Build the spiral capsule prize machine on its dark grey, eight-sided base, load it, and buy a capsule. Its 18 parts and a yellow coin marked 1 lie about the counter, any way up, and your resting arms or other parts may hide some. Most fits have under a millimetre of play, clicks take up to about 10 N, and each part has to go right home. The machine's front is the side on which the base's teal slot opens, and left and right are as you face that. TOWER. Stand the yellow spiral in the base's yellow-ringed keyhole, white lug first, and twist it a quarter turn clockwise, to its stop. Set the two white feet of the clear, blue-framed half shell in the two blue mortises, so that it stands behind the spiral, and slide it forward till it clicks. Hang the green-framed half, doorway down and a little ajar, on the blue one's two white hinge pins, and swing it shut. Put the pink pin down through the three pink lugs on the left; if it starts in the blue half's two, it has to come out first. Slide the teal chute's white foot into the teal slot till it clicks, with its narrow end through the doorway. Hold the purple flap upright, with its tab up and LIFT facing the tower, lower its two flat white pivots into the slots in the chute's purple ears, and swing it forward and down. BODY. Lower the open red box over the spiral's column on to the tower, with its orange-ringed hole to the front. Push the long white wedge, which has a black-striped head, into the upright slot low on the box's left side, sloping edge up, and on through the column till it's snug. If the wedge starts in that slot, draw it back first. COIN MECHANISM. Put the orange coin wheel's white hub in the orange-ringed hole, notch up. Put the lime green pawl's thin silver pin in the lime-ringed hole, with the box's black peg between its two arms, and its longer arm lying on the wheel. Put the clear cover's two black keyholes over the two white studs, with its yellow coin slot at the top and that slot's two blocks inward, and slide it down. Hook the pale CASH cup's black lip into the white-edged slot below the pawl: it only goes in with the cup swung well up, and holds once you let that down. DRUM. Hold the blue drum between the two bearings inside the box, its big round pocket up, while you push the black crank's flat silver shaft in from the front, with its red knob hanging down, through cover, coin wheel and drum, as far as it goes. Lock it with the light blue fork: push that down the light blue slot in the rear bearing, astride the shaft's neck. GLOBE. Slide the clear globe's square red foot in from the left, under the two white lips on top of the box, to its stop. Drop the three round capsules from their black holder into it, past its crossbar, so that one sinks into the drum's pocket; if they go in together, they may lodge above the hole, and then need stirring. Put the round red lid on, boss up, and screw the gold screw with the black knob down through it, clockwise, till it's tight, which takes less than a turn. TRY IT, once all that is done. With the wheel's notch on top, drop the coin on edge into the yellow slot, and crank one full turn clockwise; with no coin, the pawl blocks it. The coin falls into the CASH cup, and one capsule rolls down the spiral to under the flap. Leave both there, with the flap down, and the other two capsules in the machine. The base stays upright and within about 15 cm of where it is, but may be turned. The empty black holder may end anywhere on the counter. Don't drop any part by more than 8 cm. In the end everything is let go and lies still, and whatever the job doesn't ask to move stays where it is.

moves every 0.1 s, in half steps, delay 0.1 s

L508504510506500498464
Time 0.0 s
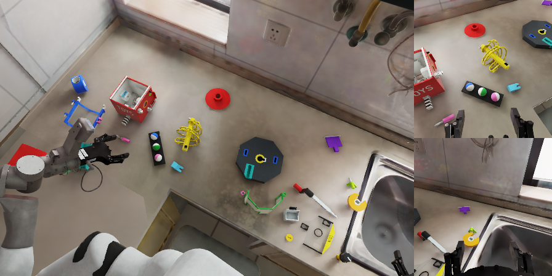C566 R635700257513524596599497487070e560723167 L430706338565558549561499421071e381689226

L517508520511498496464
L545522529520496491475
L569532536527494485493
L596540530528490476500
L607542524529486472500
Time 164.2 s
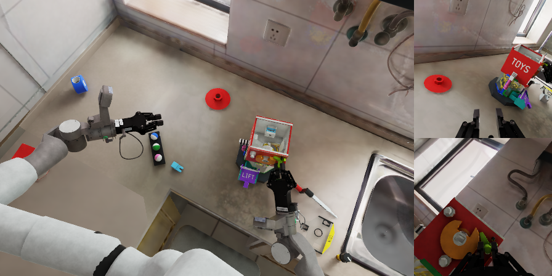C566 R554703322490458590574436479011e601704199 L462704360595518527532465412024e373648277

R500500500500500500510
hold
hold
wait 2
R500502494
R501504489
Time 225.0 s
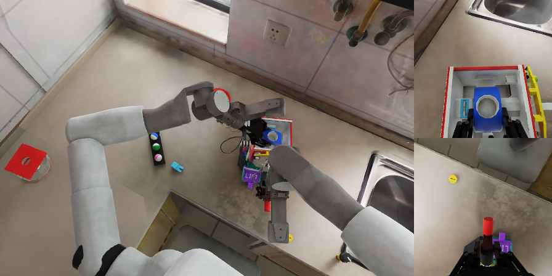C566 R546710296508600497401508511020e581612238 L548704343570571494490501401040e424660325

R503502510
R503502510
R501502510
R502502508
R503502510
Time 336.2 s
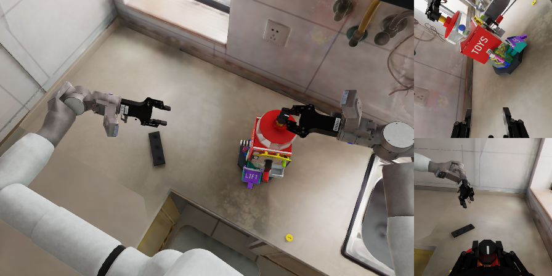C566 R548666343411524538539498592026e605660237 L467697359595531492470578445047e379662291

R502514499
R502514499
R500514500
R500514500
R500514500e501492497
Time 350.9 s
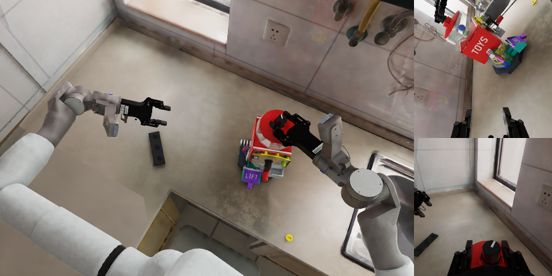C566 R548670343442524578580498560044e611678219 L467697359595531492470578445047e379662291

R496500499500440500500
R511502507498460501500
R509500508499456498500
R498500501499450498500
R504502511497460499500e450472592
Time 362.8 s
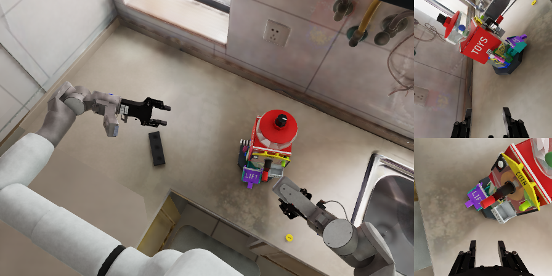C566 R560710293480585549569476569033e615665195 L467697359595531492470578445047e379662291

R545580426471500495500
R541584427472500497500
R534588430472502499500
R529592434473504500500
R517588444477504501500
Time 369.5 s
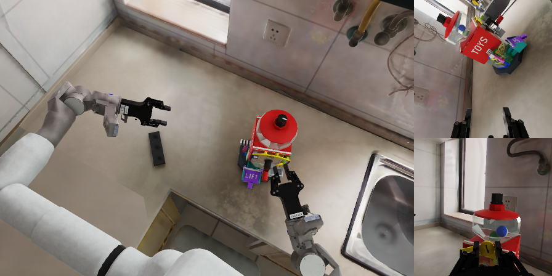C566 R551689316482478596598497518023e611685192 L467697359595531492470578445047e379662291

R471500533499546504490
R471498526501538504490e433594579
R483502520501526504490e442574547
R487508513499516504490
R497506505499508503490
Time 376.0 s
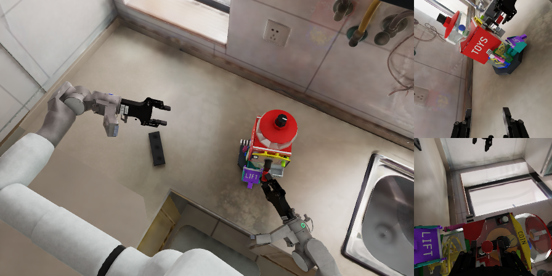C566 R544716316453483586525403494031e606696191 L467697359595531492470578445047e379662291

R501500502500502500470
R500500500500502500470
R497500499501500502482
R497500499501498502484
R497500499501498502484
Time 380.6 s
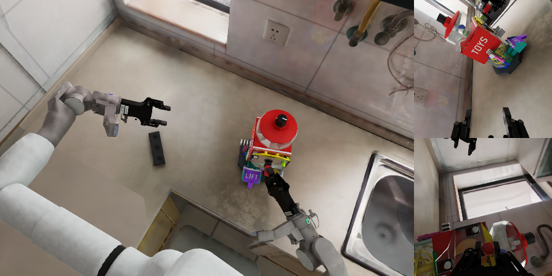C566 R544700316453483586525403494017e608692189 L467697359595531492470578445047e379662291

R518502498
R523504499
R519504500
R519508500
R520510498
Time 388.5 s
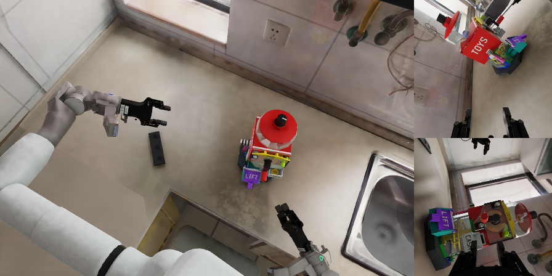C566 R556721293453482587525403494030e608684175 L467697359595531492470578445047e379662291

hold
hold
hold
hold
hold
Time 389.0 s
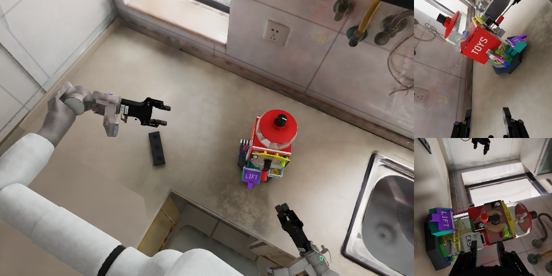C566 R556721293453482587525403494030e608684175 L467697359595531492470578445047e379662291

done
